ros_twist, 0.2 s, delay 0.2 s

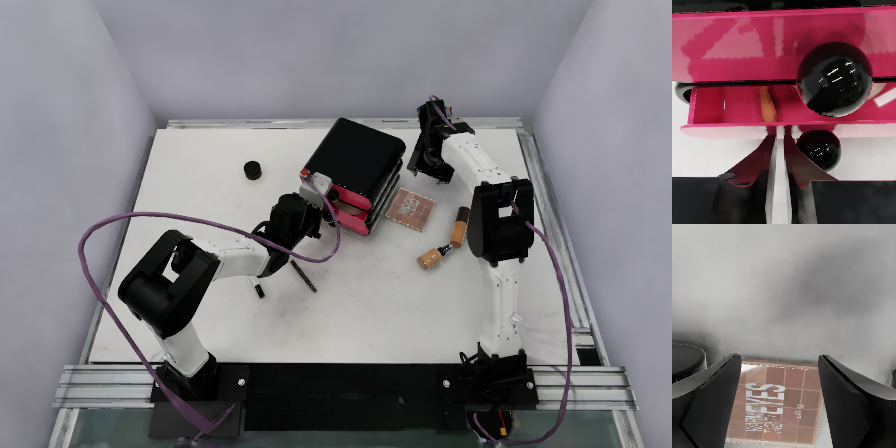R 522 -226 67, 46 -15 -87, -40 -92 -5, 56. L 388 57 96, 82 -42 -39, -47 -88 -3, 8. Camera -163 1 959, 51 2 -86, 1 -100 -2

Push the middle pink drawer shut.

right_twist: {linear: {x: 0.000, y: 0.000, z: 0.000}, angular: {x: -0.01, y: 0.00, z: -0.02}}
right_gripper: {position: 0.055}
left_twist: {linear: {x: 0.027, y: -0.013, z: 0.001}, angular: {x: -0.02, y: 0.00, z: 0.00}}
left_gripper: {position: 0.007}
